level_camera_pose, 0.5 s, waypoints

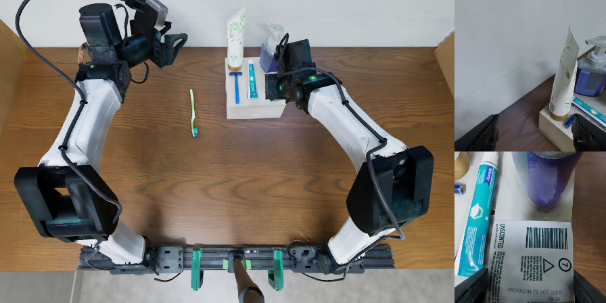R 152 631 426, -9 81 58, 99 1 14, 53. L -125 478 471, 65 28 71, 74 1 -67, 53. Camera 792, 0 95 32, 100 0 0
R538658357491581558599501514053 L469619368565528571574501433053

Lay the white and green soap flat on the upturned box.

R538656362498579562600500504043 L469619368565528571574501433054
